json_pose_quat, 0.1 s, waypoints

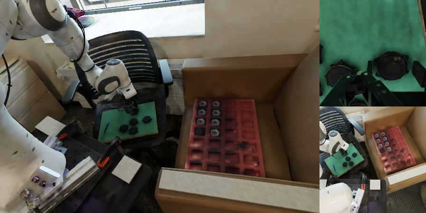R 514 119 -239, 0 0 -100, 95 31 0, 63. Camera 21 -546 545, 52 48 -71, 52 -83 -19
{"arm": {"position": [0.514, 0.119, -0.239], "rotation": [0.001, 0.588, 0.809, -0.001], "gripper": 0.063}}

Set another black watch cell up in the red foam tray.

{"arm": {"position": [0.514, 0.119, -0.237], "rotation": [0.002, 0.583, 0.812, -0.001], "gripper": 0.012}}
